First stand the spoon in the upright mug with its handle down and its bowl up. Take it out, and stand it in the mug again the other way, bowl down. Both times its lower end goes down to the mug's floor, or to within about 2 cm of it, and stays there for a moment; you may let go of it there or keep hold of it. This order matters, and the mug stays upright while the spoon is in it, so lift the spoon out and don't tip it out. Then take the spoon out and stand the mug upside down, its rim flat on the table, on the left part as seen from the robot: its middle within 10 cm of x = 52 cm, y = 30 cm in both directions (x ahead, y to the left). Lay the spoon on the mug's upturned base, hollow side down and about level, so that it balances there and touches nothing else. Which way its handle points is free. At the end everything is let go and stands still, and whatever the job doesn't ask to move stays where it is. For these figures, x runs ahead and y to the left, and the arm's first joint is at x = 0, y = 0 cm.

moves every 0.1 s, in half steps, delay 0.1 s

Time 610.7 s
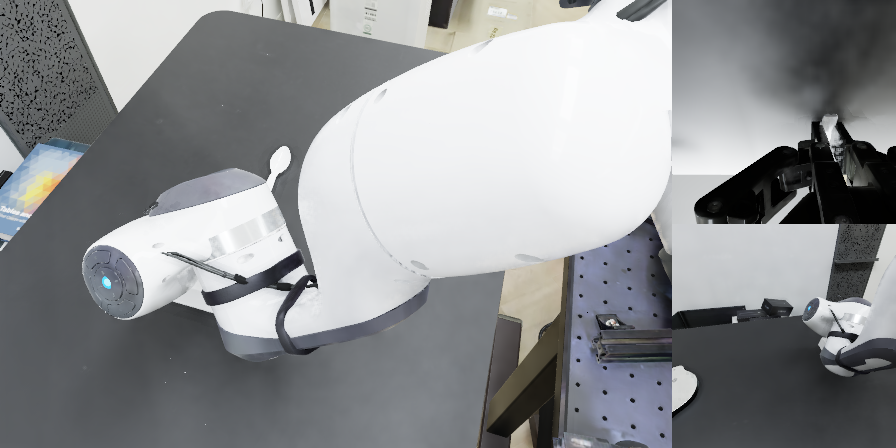C554 R470656366522564574404500529011e545539290

R500498500500500500490
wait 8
R509464499491498501490
R519430500484496500490
R535410500468492501490
R552404497456488501490
R569410494445486502490
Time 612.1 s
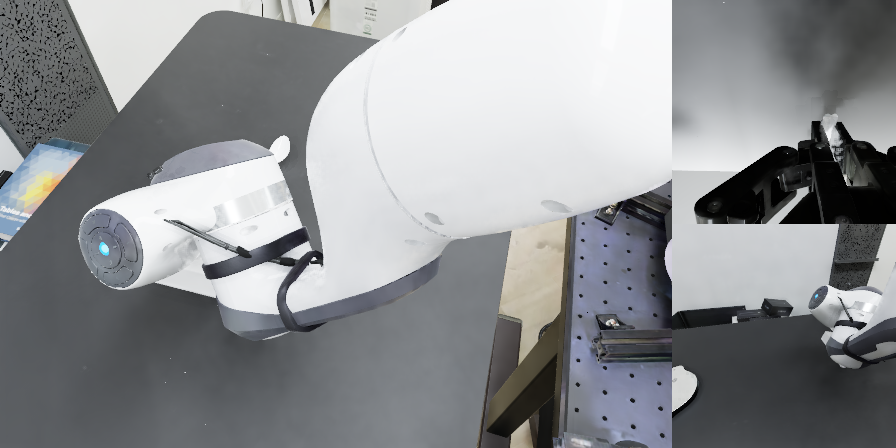C554 R470648367520569570403502526011e548530292

R579416492441486503490
R582420488438486502490
R580424485437486503490
R572422480435484504490
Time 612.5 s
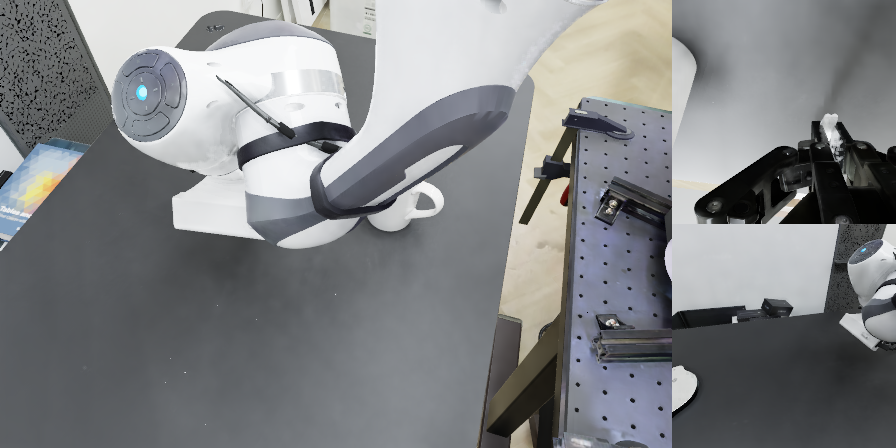C554 R480636369517584552402508518011e556508302

R568420481436484506490
R564416483439484506490
R562414486440484508490
R563414488441484507490
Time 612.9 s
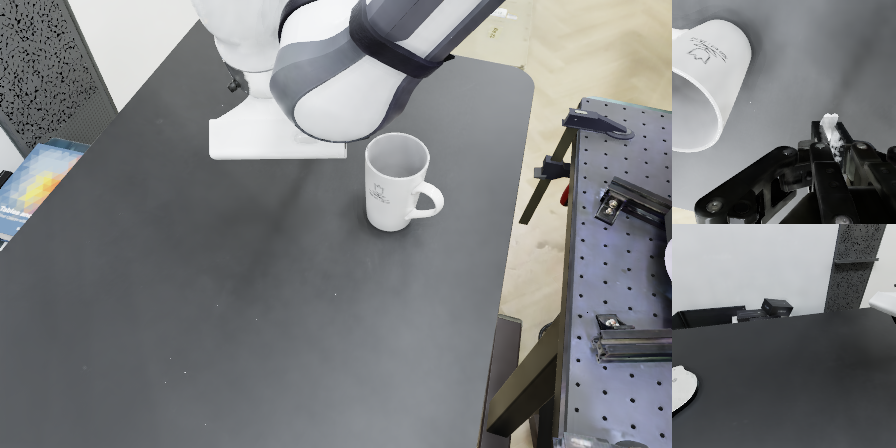C554 R490626369513596526401512507011e569491317

R564414490442484504490
R565412492444484503490
R561412494444484503490
R560412495445486505490
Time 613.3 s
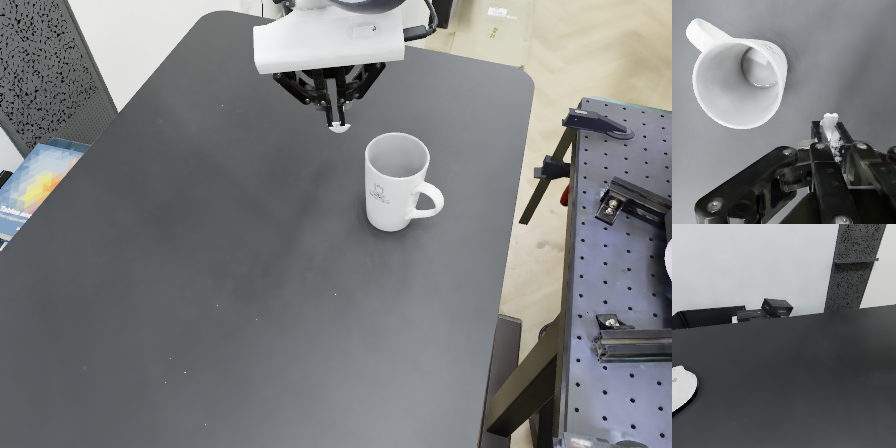C554 R500614368511599498401511495011e582482328

R558414496446486504490
R557414498446486504490
R555414502447486501490
R550412510447486501490
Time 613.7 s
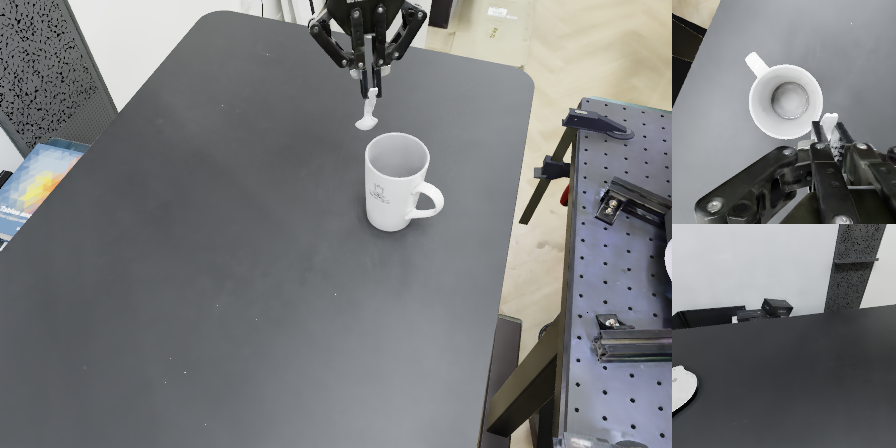C554 R510603367511595470401506485011e592479334

R548412513447486501490
R528438516465490500490
R509464518481496500490
R494484513493500497490
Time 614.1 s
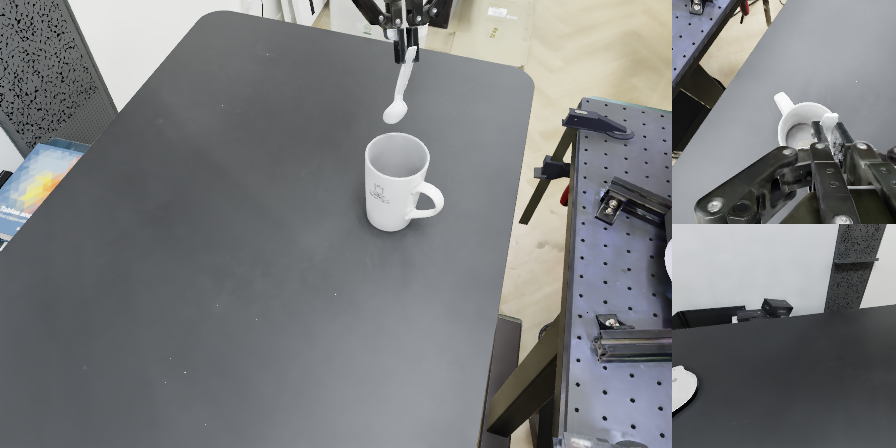C554 R518592367512585449403499477011e595478337

R489494509
R488496512
R488498512
R489500513
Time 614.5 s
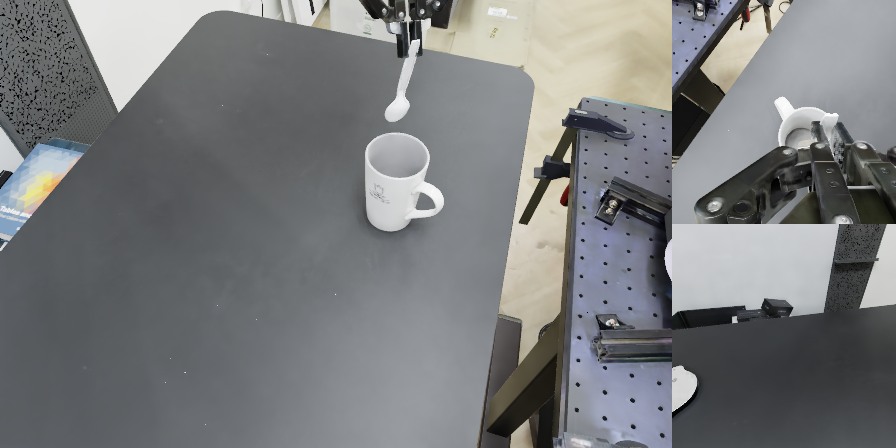C554 R519590367512584447403498476011e595478337

R493502511
R496502509
R500500507
hold
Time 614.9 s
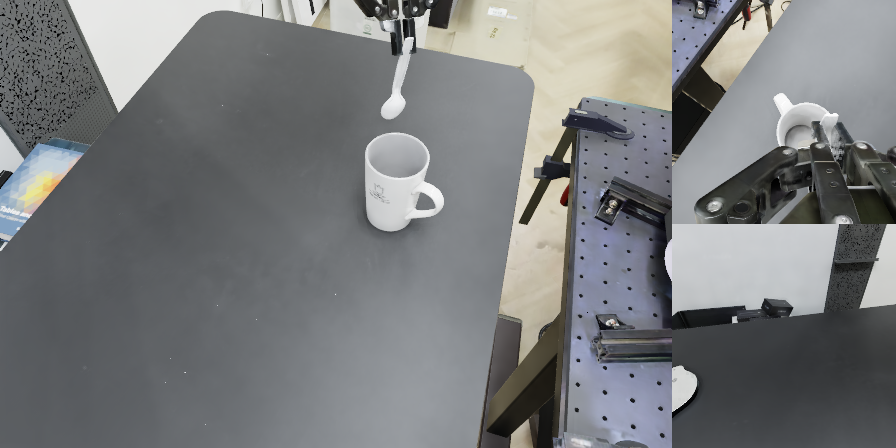C554 R517591368513584448403500476011e592479337

hold
R501496497
R502498496
R501498495
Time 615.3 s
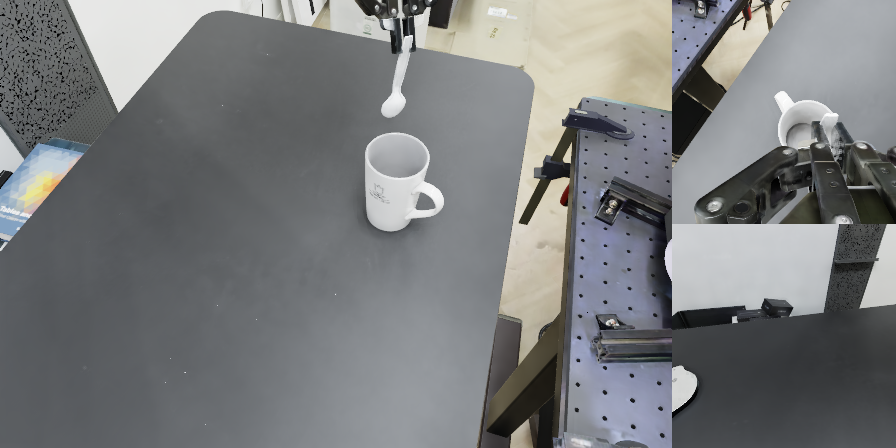C554 R517591369513584447403501477011e592479337

R501498495
R501498495
R501498495
R501498495
R508506467
R513514441
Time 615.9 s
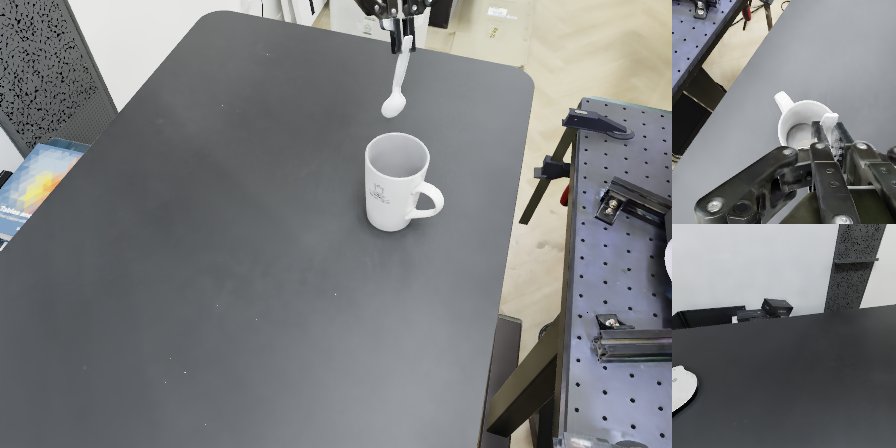C554 R517591369513584447403501477011e592479337

R515542440
R513570452
R510592473
R506604490
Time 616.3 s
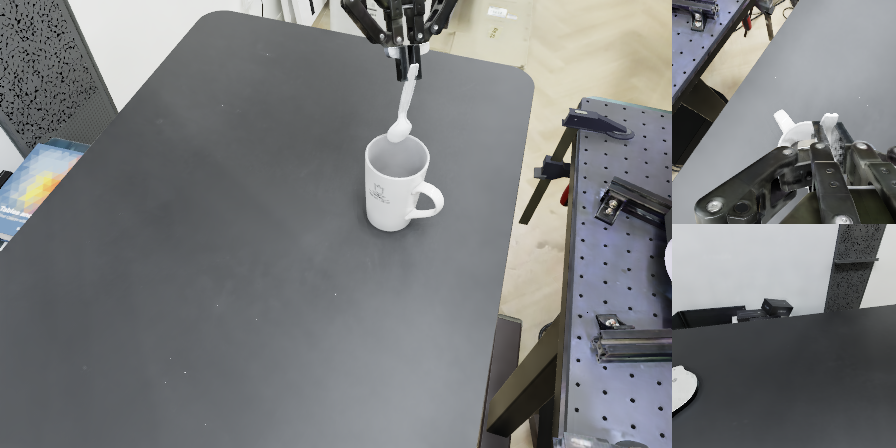C554 R519595361514583446403502477011e593478336

R503592501
R499594510503496505490
R498592513503494505490
R497588514503494505490
